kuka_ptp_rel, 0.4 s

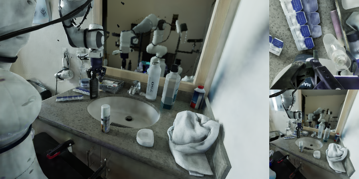R joints 6 21 23 -111 -11 128 131, 545 273 83, -1 -1 -100, 99 -14 -1, 50. Camera -43 -355 389, 81 46 -38, 53 -85 10

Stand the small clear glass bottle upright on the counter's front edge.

PTP_REL {A1 0.48, A2 0.03, A3 -0.51, A4 0.13, A5 0.13, A6 0.02, A7 -0.21}
GRIP(0.5)
